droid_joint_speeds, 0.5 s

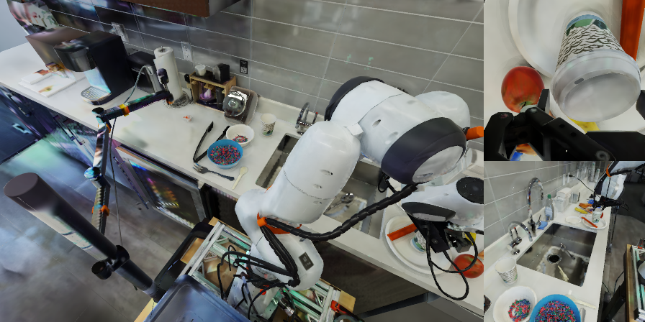R joints -26 18 -18 -133 38 175 -31, 396 -470 304, 27 -33 -91, 76 65 -1, 88. Camera -223 -43 1052, 55 34 -76, 52 -86 0

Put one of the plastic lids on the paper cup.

[-0.02, 0.00, 0.01, -0.01, 0.01, 0.01, -0.02, 0.00]
